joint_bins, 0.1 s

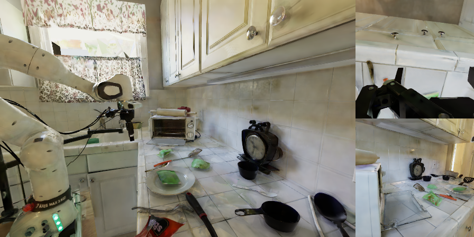R joints 2 -40 8 -154 3 119 20, 346 63 137, 7 -2 -100, 20 98 -1, 88. Camera 130 -728 368, 55 82 -15, 83 -56 -2

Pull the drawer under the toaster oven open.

130 129 133 124 131 136 134 255
